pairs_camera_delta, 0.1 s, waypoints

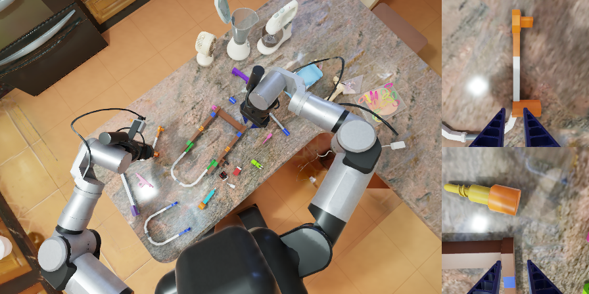R 116 -94 928, -6 22 97, 77 63 -9, 27. L -294 2 908, 12 -12 99, 96 28 -8, 20. Camera 960, 0 -17 -99

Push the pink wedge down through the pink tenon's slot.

R: position x=+33 y=+5 z=-1 rotation rx=-4.1 ry=-2.8 rz=+1.6 grip=+1 | L: position x=-1 y=+0 z=+0 rotation rx=+0.0 ry=+0.1 rz=-0.1 grip=+1
